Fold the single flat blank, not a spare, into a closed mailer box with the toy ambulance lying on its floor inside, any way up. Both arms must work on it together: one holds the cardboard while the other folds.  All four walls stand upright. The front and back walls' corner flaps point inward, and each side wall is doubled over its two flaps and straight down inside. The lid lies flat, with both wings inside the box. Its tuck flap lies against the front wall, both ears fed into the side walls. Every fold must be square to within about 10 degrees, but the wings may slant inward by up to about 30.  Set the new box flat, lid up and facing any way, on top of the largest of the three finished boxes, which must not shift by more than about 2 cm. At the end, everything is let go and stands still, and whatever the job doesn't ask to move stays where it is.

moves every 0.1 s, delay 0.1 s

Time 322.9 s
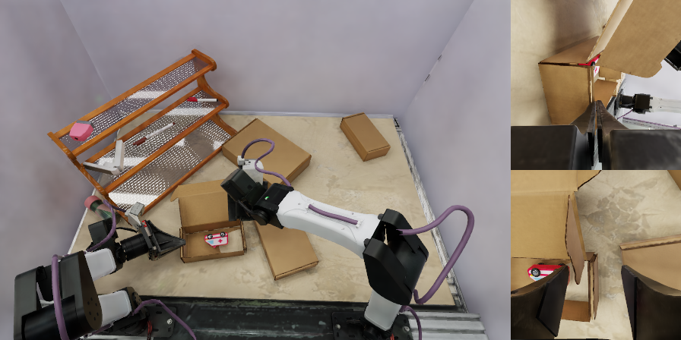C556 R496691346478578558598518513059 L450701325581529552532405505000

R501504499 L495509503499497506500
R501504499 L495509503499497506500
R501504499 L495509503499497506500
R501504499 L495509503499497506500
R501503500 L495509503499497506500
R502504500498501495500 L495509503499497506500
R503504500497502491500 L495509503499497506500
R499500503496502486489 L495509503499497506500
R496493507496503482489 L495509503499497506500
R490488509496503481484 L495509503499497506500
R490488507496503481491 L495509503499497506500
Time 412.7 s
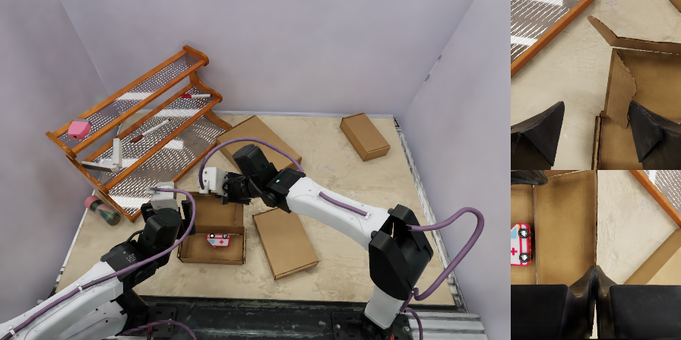C556 R479677351427564524504468595001 L447687339495549587600495508069

L497509496
L497509497
L498509497
L498508497
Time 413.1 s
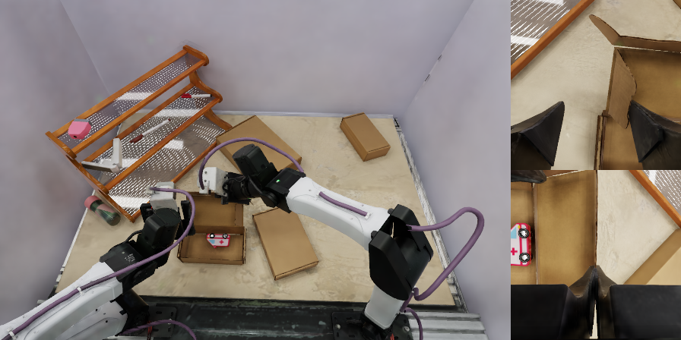C556 R479677351427564524504468595001 L447687338496549587600496507069

L498507497
L499504499
hold
hold
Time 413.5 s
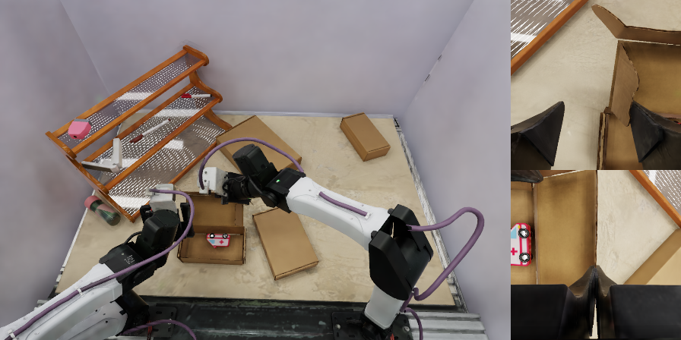C556 R479677351427564524504468595001 L446689338496551586600496507069

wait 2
L502499501
L504499501501499499500
L505500499500498500500
L506500498
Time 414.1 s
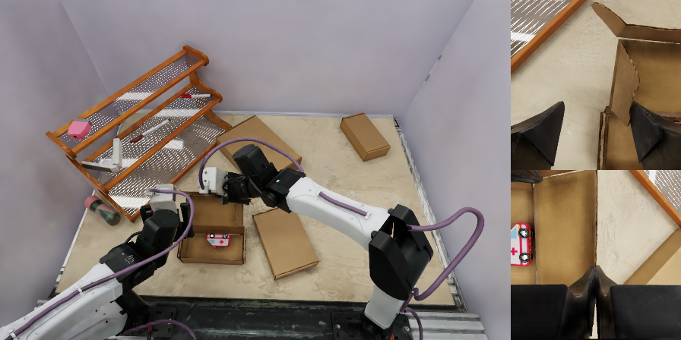C556 R479677351427564524504468595001 L446690338496551586600496507069

L503497491500497500500
L499493484500495500500
L497489476501494500500
L496484471502494500500
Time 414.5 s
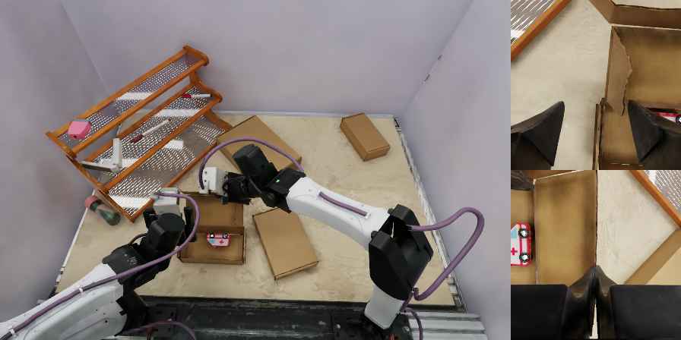C556 R479677351427564524504468595001 L448691334497553585600498505069

L497481473503495500500
L497480475503496500500
L500486479501501501488
L504491480500506502488
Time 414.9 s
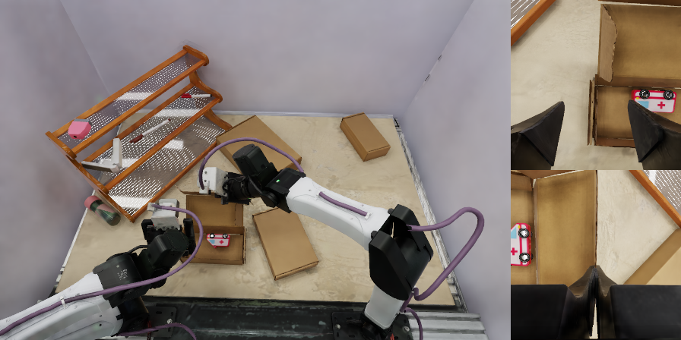C556 R479677351427564524504468595001 L450688325501553585600496502067

L508496480499512503475
L513499478498517503483
L516501476498520503471
L519505474497523504482
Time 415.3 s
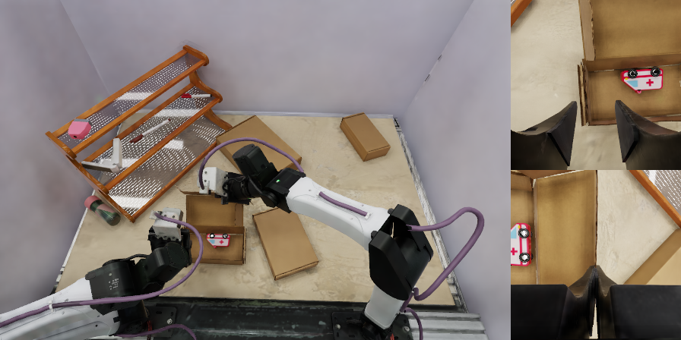C556 R479677351427564524504468595001 L454687319512553584599496488039

L520513474497525505474
L520519474497526505486
L517524477498523504480
L519523481500521501490
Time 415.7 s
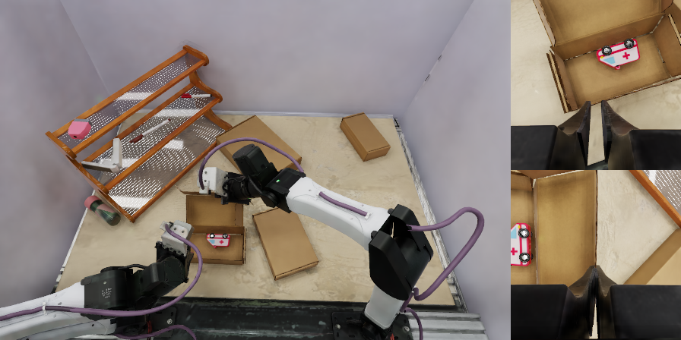C556 R479677351427564524504468595001 L459690313528555578595498467011

L516523488501514499495
L513522495501509498500
L510513499501504497500
L509509501501503496500
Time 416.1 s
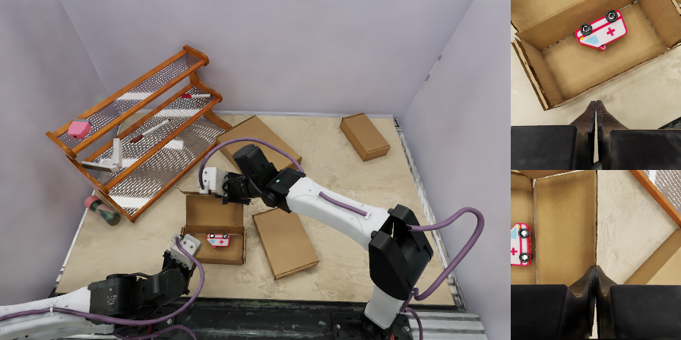C556 R479677351427564524504468595001 L461700308539558572588501452000

L509506501501502496500
L507507501501501497500
L506504502
L506501503
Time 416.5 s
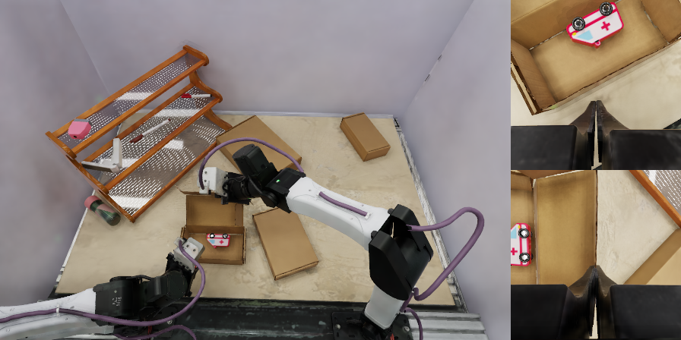C556 R479677351427564524504468595001 L462703307541557571587500450000

L506499506501501498500
L505499508
L505499507
L506499507
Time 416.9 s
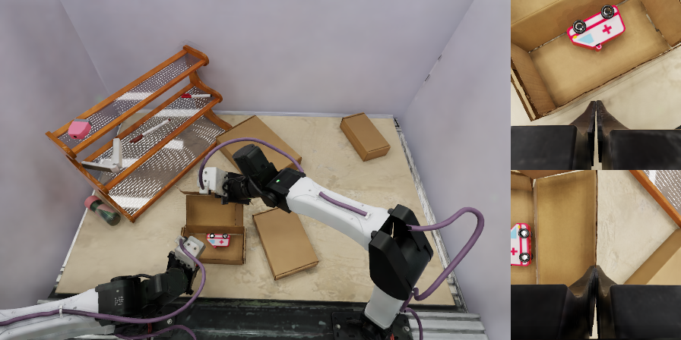C556 R479677351427564524504468595001 L463704309541557572587500451000

L506499506
L504500506500501500500
L503499504
L504499502
